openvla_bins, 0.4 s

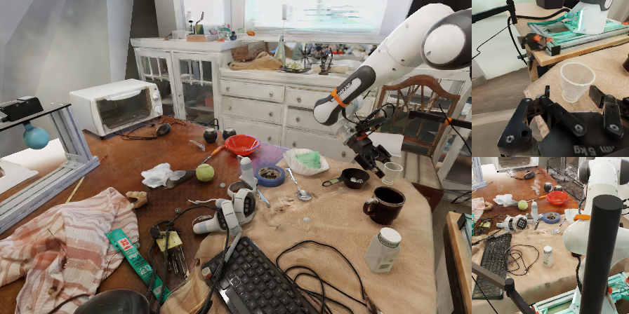R 525 53 810, 50 75 -43, -83 28 -48, 73. Camera 506, -1 -86 -52

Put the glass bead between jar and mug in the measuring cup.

105 105 130 150 149 140 207
